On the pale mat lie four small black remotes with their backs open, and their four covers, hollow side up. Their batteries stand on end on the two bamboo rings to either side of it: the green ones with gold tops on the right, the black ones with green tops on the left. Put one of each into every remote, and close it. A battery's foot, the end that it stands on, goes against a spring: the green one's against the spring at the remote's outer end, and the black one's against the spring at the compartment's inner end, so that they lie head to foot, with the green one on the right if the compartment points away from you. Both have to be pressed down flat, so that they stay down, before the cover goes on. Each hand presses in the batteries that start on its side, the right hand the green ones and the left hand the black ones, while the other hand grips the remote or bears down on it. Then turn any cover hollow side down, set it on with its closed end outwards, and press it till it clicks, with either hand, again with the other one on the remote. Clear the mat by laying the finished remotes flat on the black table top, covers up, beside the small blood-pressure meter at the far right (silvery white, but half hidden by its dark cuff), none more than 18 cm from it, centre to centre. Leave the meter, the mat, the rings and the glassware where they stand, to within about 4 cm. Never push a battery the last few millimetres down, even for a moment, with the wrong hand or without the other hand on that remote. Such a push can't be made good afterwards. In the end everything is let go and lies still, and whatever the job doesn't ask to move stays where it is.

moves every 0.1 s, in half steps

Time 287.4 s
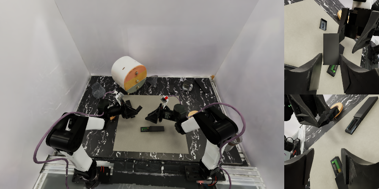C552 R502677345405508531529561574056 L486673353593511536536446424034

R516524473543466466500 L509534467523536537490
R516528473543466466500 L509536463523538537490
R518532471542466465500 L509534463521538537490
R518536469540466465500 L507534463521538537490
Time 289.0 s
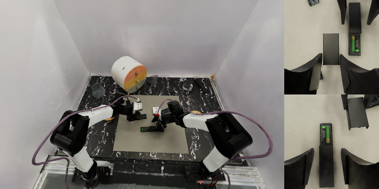C552 R510692334411545501502502600056 L493686349584553507504506400034

R505512483501492494500 L490524467487506512490
R505508485501494496500 L492520468486506509490
R503506486499494496500 L492518470484504507490
R502504488 L491514472485502505490
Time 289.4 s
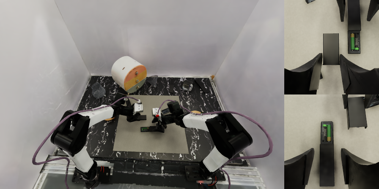C552 R510693333412547500500501600056 L492687348583556506502508400034

R502504488 L491512474485502503490
R502502490 L493512474483502503490
R500502490 L493512472483502503490
R500500492 L493510474485502501490
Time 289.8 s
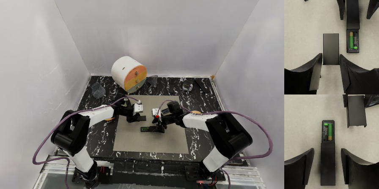C552 R510693333412547499499501600056 L492688347582557505502506400034

R499500494 L496506479488502500490
L499502485492502498490
L500500490494502499490
L501498494
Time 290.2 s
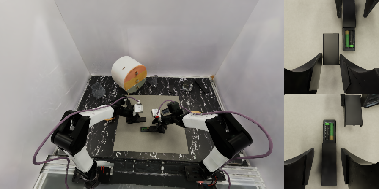C552 R510693332412548498499501600056 L491689345582558502502501400034

hold
hold
hold
hold
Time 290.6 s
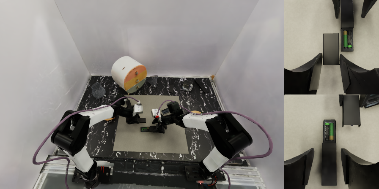C552 R510693332412548498499501600056 L491689344582557501501500400034

L501498504
L501498504
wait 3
R500502500 L502496498502498498490
R500508500 L503492495505498497490
R500518500 L507496483
R500528500 L508502469
R500536500 L511506455
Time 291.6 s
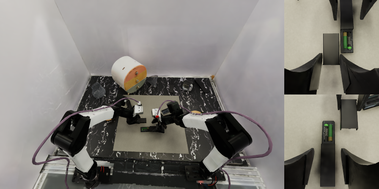C552 R510693333412547498498500600056 L492689342583556501500501400034

R503546496 L512504451
R504546493 L512502458
R506544489 L509504463504494499490
R507538487 L507510473504494501490
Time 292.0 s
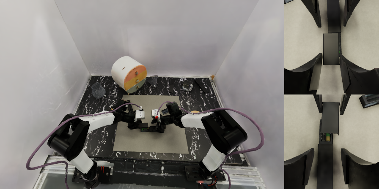C552 R509697334412547499498499600056 L495691335583555499498500400034

R507534487 L506514481504492501490
R507530487 L504516491504492501490
R507528485 L501518494504492503490
R509528484 L500520498504492503490
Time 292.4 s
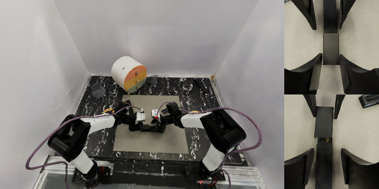C552 R509697334411546499498498600056 L497692333584554499499501400034

R509528484495500497500 L498520498501494504490
R509526485 L499528496501494506490
R504514493 L497532493499494506490
R500504498500500500462 L497532493499494506490
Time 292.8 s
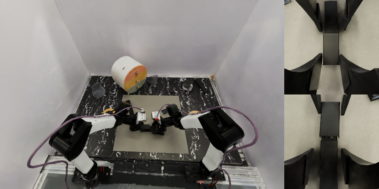C552 R510701332412548498498501600051 L498693334584554500499502400034

R500498502502500502462 L495528493499494506490
R500498500502500500473 L493524495499494506490
R500498500500500500486 L493520495499494506490
R500500500500500500485 L491520494499494506490
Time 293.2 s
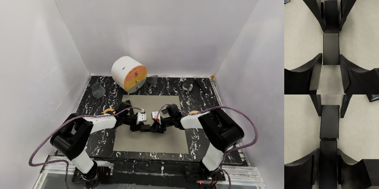C552 R510701332412547498498501600034 L498694334584554500499502400034

R500500500500500500485 L491520492499494506490
L491520492499494506490
L493518495499494506490
L496510497
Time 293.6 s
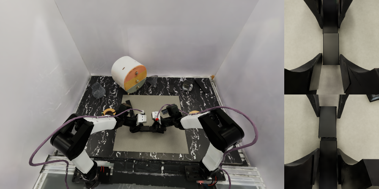C552 R510701332412547498498501600034 L497696333583556501501501400034

hold
hold
hold
hold
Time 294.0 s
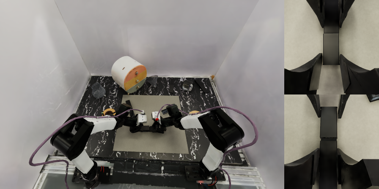C552 R510701332412547498498501600034 L497697333582556503502501400034

hold
L500500498
L500502498
L500506500500502500490
L500508500
L502510500
L502512500
L504512499
L504512499
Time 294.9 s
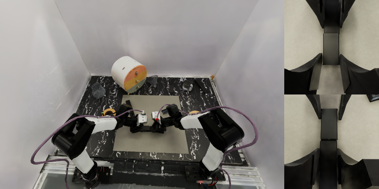C552 R510701332412547498498501600034 L498697333583556503502502400034

L503512496
L502510498
L500506500
L500506500
